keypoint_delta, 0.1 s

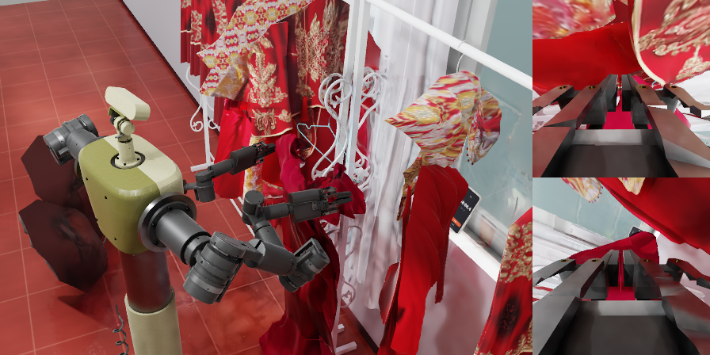R 265 1134 1543, 92 5 38, 11 91 -39, 6. L 18 1176 1920, 71 9 70, 22 -97 -9, 6. Base. Camera 2298, 0 56 83, 100 0 0

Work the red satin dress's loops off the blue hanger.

R508504506501505497499495502 L508501508499506499501494498 B500500500
